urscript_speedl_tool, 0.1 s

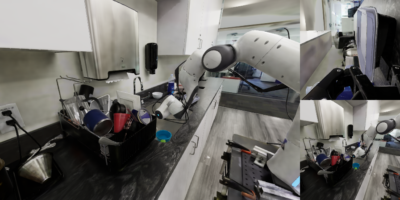R 275 376 995, 63 1 78, -2 100 0, 40. Camera 441, 0 34 94, 100 0 0

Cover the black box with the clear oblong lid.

speedl(in_tool([-0.004, -0.017, 0.058, 0.00, 0.00, 0.00]), a=5)
rq_move(139)
